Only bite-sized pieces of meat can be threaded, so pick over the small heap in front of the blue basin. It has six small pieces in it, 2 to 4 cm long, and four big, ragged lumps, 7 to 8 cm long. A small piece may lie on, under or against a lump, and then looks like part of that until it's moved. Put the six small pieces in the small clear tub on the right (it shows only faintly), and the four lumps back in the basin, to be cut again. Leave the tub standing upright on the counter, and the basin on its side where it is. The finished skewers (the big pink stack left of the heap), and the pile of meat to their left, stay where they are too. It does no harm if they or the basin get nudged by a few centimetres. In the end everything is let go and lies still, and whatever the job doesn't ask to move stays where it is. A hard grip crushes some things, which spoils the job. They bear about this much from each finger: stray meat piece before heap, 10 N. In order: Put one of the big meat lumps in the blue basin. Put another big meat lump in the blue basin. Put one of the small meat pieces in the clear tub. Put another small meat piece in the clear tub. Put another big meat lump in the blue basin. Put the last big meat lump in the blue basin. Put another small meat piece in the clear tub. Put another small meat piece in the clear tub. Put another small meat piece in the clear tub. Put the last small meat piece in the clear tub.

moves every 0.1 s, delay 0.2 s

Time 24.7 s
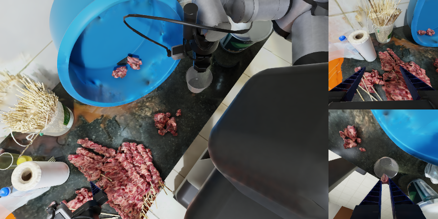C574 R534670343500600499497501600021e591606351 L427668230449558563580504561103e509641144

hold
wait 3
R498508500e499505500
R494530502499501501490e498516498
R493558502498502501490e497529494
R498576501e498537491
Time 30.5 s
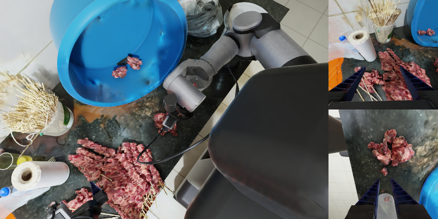C574 R515708308500600500414500551039e563625344 L427668230449558563580504561103e509641144

R502509499500497500500
R501509499
R500513499
R501516499
R501510500
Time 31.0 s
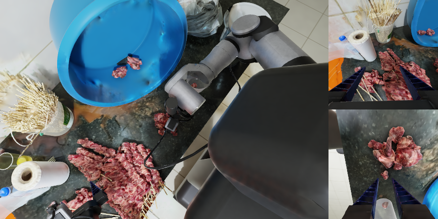C574 R515714308500600500412499547040e563627343 L427668230449558563580504561103e509641144

R501506500
R500506499
R500505499499500500460
R500502499499500499460
R500501500500500500474
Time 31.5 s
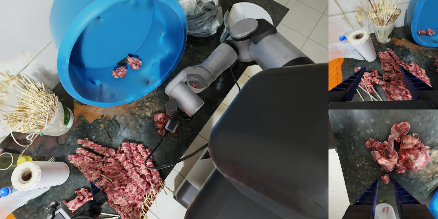C574 R515717308500600500412500547025e563629342 L427668230449558563580504561103e509641144

R499500500500500500481
R500500500500500500481
R500500500500500500481
R500494500
R500488500
R499485501
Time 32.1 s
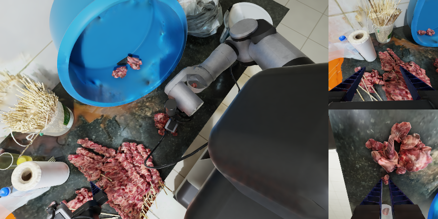C574 R515717308500600500412501547019e563629342 L427668230449558563580504561103e509641144

R499485501
R500485501
R500485502
R499484501
R499489501
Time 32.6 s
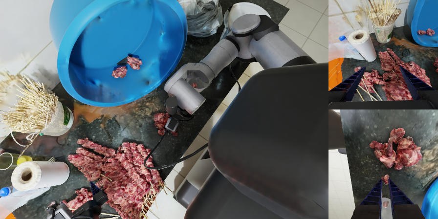C574 R515709308500600500412501547019e563626344 L427668230449558563580504561103e509641144

R499490501
R501487502
R499484502e496486505
R499484501e495485505
R499485501
